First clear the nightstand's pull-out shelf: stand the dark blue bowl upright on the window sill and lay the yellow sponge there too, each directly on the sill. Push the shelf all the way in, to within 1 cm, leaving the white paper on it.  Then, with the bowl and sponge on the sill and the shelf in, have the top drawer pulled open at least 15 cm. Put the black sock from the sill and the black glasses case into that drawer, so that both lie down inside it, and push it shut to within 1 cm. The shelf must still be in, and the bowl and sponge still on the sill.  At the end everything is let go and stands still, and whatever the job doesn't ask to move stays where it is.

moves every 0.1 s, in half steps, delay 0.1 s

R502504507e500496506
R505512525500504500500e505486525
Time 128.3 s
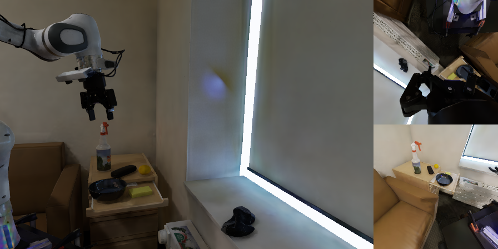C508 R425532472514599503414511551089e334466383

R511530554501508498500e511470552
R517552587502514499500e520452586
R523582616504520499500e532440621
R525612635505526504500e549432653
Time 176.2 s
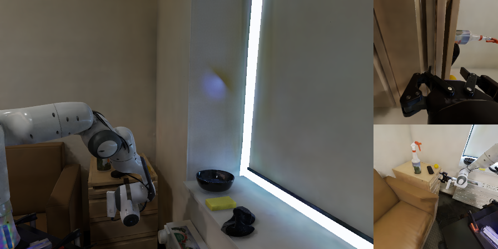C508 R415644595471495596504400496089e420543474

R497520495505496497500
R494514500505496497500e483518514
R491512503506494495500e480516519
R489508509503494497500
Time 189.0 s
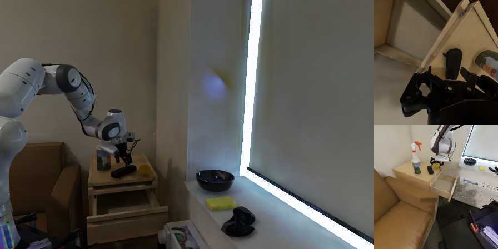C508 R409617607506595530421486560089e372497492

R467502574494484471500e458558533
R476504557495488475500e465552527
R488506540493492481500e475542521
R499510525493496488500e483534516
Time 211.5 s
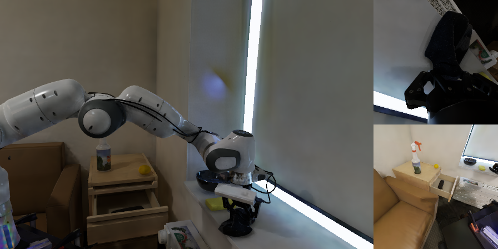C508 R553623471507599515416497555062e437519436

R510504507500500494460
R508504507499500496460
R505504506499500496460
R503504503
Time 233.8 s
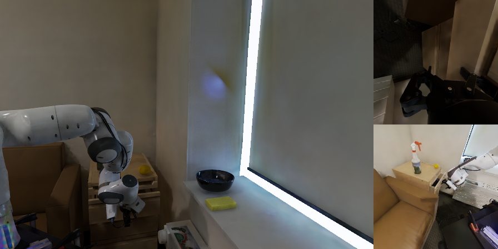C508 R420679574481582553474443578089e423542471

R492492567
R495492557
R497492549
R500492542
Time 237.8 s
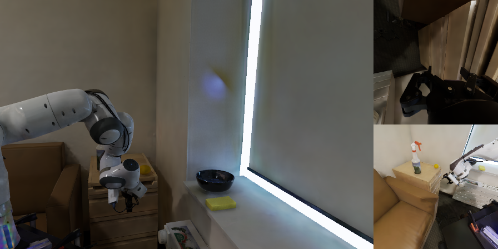C508 R424659572483582555476442578089e426525467

R490498493
R492502500
R497502503
R501502504
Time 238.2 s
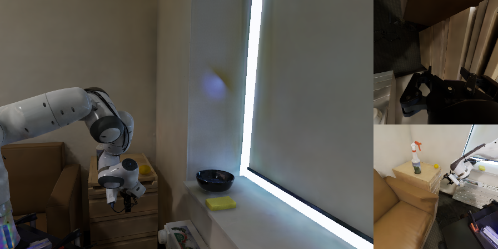C508 R422658570482582554475443578089e426523465

R503504505
R503504505
R503504505
R503504505
R503504505
R503504505
R503504505
R503504505
R501504504
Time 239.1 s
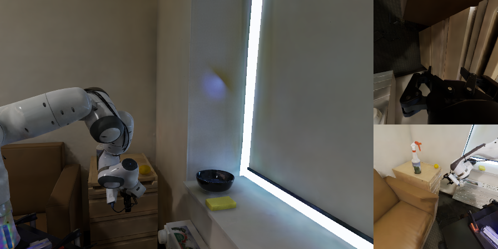C508 R422658570482582555475443578089e426523466

R499504502
R498506501
R498506501
R500504500
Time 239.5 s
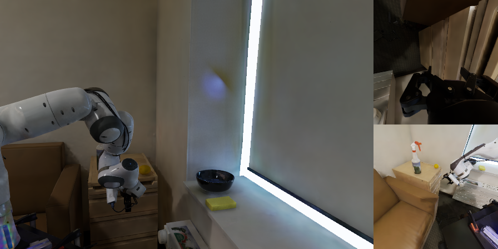C508 R422658571482582555475442578089e426524466

hold
hold
hold
hold
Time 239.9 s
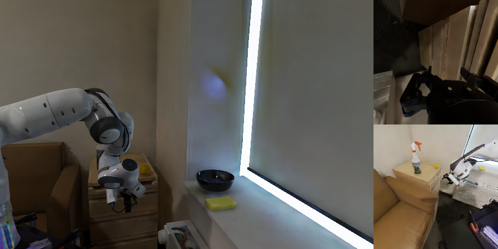C508 R422659571482582555475442578089e426524466

hold
hold
hold
hold
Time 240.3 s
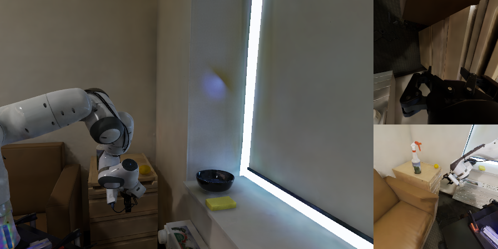C508 R422659571482582555475442578089e426524466

hold
hold
hold
hold
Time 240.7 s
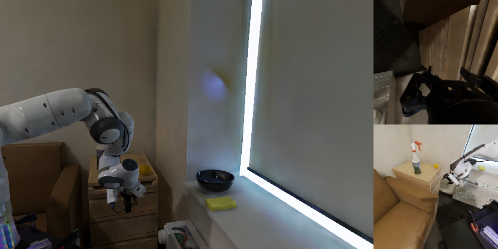C508 R422659571482582555475442578089e426524466

hold
hold
hold
hold
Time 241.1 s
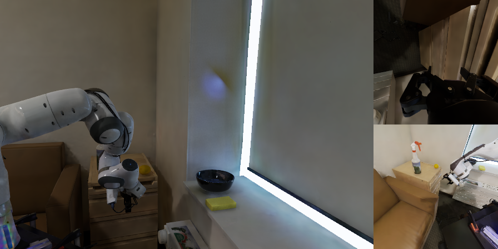C508 R422659571482582555475442578089e426524466

done
